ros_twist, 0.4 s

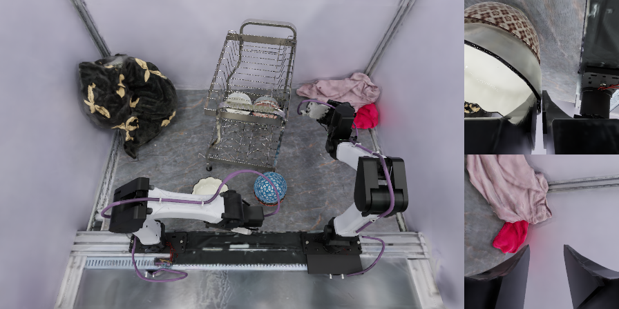R 472 -385 181, 94 -21 -26, 20 -27 94, 40. L 80 124 102, 29 24 -93, -95 20 -25, 5. Camera -168 16 955, 49 3 -87, 1 -100 -3

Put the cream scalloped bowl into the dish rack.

right_twist: {linear: {x: 0.000, y: 0.000, z: 0.000}, angular: {x: 0.00, y: 0.00, z: 0.00}}
right_gripper: {position: 0.040}
left_twist: {linear: {x: 0.001, y: -0.002, z: 0.000}, angular: {x: 0.00, y: 0.00, z: 0.00}}
left_gripper: {position: 0.000}
